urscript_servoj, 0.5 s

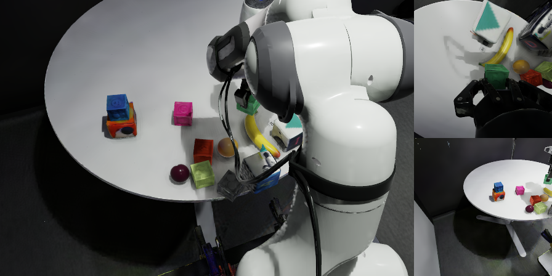R joints -17 23 2 -122 -2 145 -52, 554 -151 115, -1 -2 -100, -62 78 -1, 47. Camera -75 213 1025, 50 -19 -84, -35 -94 0
servoj([-0.2991, 0.4070, 0.0361, -2.1290, -0.0420, 2.5363, -0.9062])
rq_move(120)

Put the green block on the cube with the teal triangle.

servoj([-0.3853, 0.2306, -0.0775, -2.3116, 0.0560, 2.5429, -0.7303])
rq_move(236)
